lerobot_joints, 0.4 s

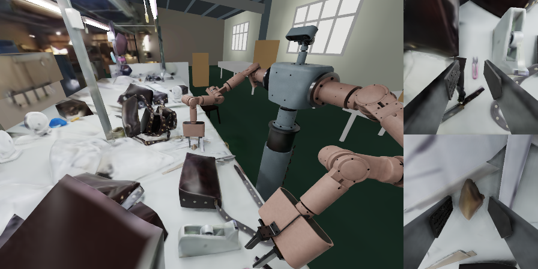R joints -33 89 60 -47 25 99 129, 547 -215 19, 0 -1 -100, -95 31 0, 57. L joints -123 -26 134 -107 -48 60 -35, 571 570 152, 55 -4 -83, -8 -100 0, 38. Camera 769 747 652, -24 -84 -48, -96 28 -1
{"right_j1.pos": -33.1, "right_j2.pos": 88.9, "right_j3.pos": 59.8, "right_j4.pos": -47.4, "right_j5.pos": 25.2, "right_j6.pos": 99.3, "right_j7.pos": 129.1, "right_grip.pos": 69, "left_j1.pos": -122.5, "left_j2.pos": -26.5, "left_j3.pos": 134.2, "left_j4.pos": -107.2, "left_j5.pos": -48.1, "left_j6.pos": 60.1, "left_j7.pos": -34.8, "left_grip.pos": 47}

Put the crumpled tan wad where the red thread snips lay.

{"right_j1.pos": -33.3, "right_j2.pos": 88.9, "right_j3.pos": 60.0, "right_j4.pos": -46.8, "right_j5.pos": 25.4, "right_j6.pos": 98.8, "right_j7.pos": 128.5, "right_grip.pos": 68, "left_j1.pos": -122.4, "left_j2.pos": -26.4, "left_j3.pos": 134.4, "left_j4.pos": -107.1, "left_j5.pos": -48.3, "left_j6.pos": 60.0, "left_j7.pos": -34.3, "left_grip.pos": 47}
